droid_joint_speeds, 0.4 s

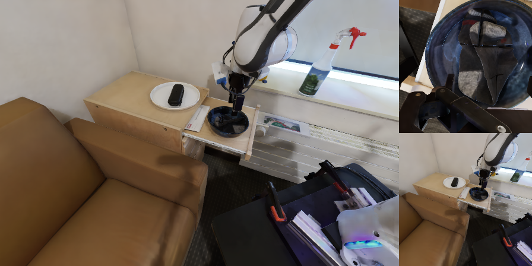R joints -5 25 13 -129 -11 153 123, 526 78 87, 0 0 -100, 94 -34 0, 89. Camera 66 415 488, 65 -28 -71, -34 -94 6

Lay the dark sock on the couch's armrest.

[0.14, 0.31, -0.14, 0.09, -0.05, 0.22, 0.13, 0.00]
